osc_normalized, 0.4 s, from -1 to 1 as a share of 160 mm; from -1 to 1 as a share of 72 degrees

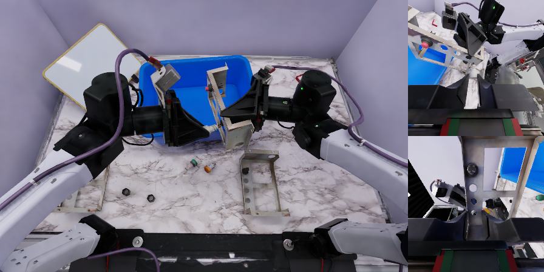R 264 -23 272, 15 99 -5, 2 -5 -100, 37. L 224 37 280, 25 -96 -16, -81 -29 50, 22. Camera -24 32 715, 47 0 -89, 1 -100 1

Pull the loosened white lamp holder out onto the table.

[0.011, -0.009, 0.000, 0.000, 0.000, 0.000, 1.00, -0.018, 0.059, -0.004, -0.004, 0.004, 0.001, 1.00]
